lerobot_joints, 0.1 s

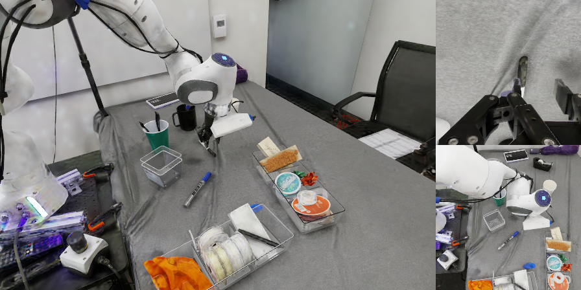R joints -39 34 34 -121 -2 145 -101, 562 3 76, -3 30 -95, -100 -5 2, 40. Camera 254 -734 610, 34 75 -57, 89 -45 -6
{"j1.pos": -39.5, "j2.pos": 34.2, "j3.pos": 34.3, "j4.pos": -120.7, "j5.pos": -2.3, "j6.pos": 145.3, "j7.pos": -101.3, "grip.pos": 47}

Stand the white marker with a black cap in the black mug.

{"j1.pos": -42.1, "j2.pos": 37.0, "j3.pos": 36.5, "j4.pos": -118.7, "j5.pos": -0.4, "j6.pos": 144.3, "j7.pos": -105.2, "grip.pos": 47}
